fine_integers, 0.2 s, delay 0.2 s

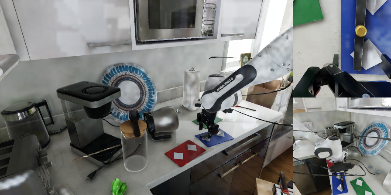R 419 -291 29, 6 -5 -100, -79 61 -8, 71. Camera 281 533 576, 49 -78 -38, -85 -52 -3
41922,-29117,2864,-13727,27849,-1154,7143

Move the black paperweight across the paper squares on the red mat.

41938,-29316,3157,-13716,27773,-1382,7150
